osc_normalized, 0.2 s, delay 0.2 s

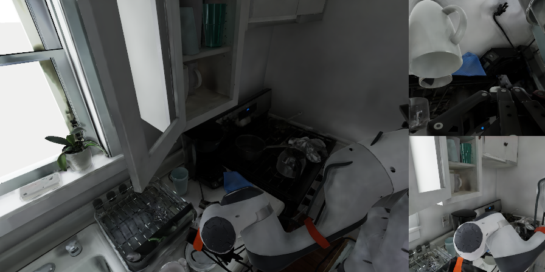R 430 317 232, 52 -45 -73, 81 53 25, 0. Camera 100 621 855, 66 -50 -56, -60 -80 0

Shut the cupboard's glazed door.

[0.010, 0.170, 0.036, 0.041, -0.029, 0.124, 1.00]
